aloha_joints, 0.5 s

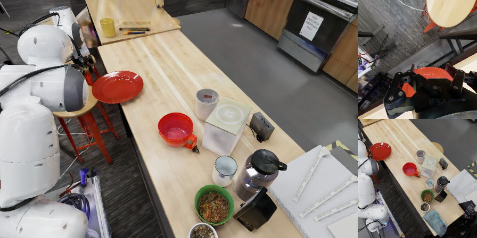R joints 50 32 28 -83 -17 111 116, 217 668 50, 0 0 -100, 57 82 0, 88. Camera 250 -289 697, 29 60 -75, 90 -44 0
[0.880, 0.551, 0.496, -1.441, -0.292, 1.937, 2.022, 1.00]

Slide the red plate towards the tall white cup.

[0.886, 0.569, 0.493, -1.404, -0.288, 1.913, 2.021, 1.00]
